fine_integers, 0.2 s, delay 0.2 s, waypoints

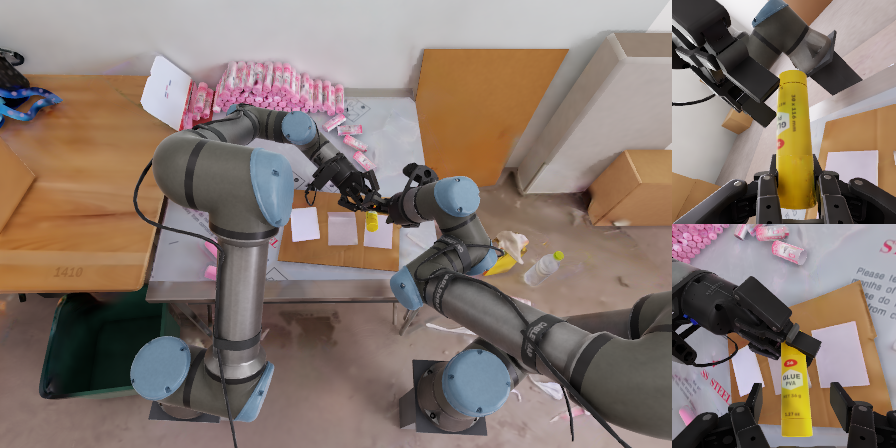R 401 -123 156, 38 38 -84, -17 -86 -47, 67. L 442 -123 109, -64 -71 -30, -28 58 -77, 29. Camera -140 -20 1037, 50 0 -87, 4 -100 2
40052,-12251,15647,-26224,3608,-4621,6661,44206,-12347,10875,-1035,-20614,11751,2898

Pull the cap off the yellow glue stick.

40321,-11290,13836,-26224,3633,-4666,4721,44191,-12347,10875,-1011,-20603,11754,23
